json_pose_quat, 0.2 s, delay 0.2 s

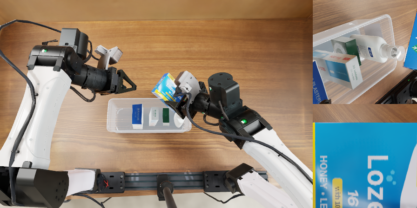R 277 -31 216, 48 68 -55, 81 -58 -1, 71. L 287 116 250, 5 -70 -71, -20 -71 68, 49. Camera 61 30 788, 30 -1 -95, -1 -100 0
{"right": {"position": [0.277, -0.031, 0.216], "rotation": [0.221, -0.784, -0.400, -0.420], "gripper": 0.071}, "left": {"position": [0.287, 0.116, 0.250], "rotation": [0.374, 0.921, -0.084, 0.062], "gripper": 0.049}}

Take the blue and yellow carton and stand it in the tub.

{"right": {"position": [0.277, -0.001, 0.218], "rotation": [0.257, -0.752, -0.424, -0.434], "gripper": 0.069}, "left": {"position": [0.295, 0.116, 0.274], "rotation": [0.435, 0.888, -0.126, 0.077]}}
